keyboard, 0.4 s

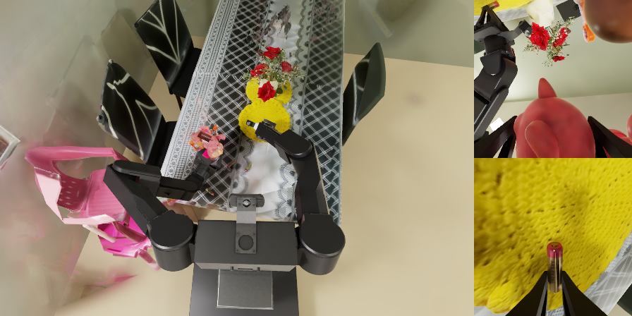R 141 1243 816, 26 82 50, 42 -57 71, 13. L -118 1084 616, 49 -6 87, -82 -36 44, 66. Camera 1281, -2 88 47, 100 2 0

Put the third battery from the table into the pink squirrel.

R> s1 z13 L> f1 x41
